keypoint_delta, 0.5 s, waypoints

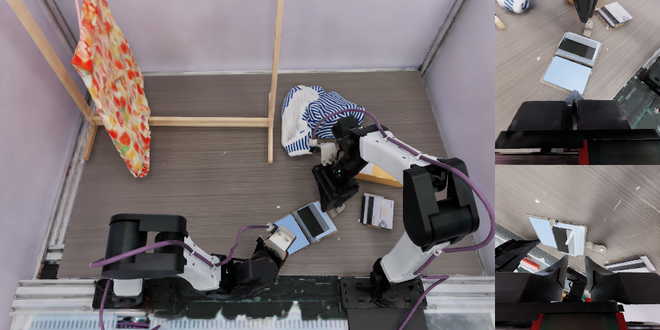R 193 900 392, -33 94 -9, 84 34 41, 36. L 68 940 281, 63 42 65, 73 -5 -68, 0. Camera 960, -2 87 50, 100 3 0

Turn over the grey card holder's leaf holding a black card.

R497524488492488479481494472 L494507500495511498495510498
